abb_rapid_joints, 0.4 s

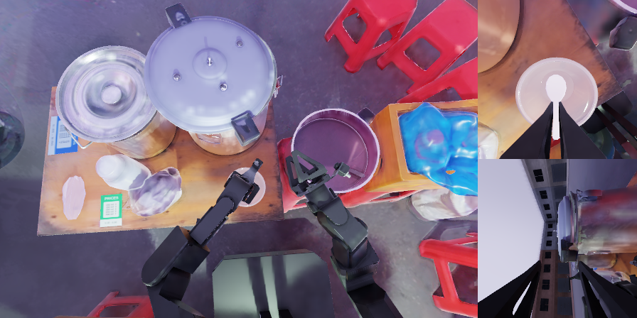R joints -34 -1 18 -118 -115 -57 -10, 511 -12 388, 89 46 4, 0 8 -100, 58. L joints 46 -25 -56 84 49 5 -83, 489 108 89, 15 -14 -98, -64 -77 1, 8. Camera 358 131 1068, 23 -1 -97, -8 -100 -1
T_ROB_R: MoveAbsJ [-33.9,-1.1,17.8,-118.1,-115.2,-57.1,-10.0], vmax, fine, tool0;
T_ROB_R: g_MoveTo 58.3;
T_ROB_L: MoveAbsJ [45.8,-24.6,-55.7,84.0,49.4,5.3,-83.3], vmax, fine, tool0;
T_ROB_L: g_MoveTo 8.2;

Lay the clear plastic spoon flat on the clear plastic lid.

T_ROB_L: MoveAbsJ [46.7,-24.6,-55.5,84.7,49.7,5.5,-83.3], vmax, fine, tool0;
T_ROB_L: g_MoveTo 0.0;
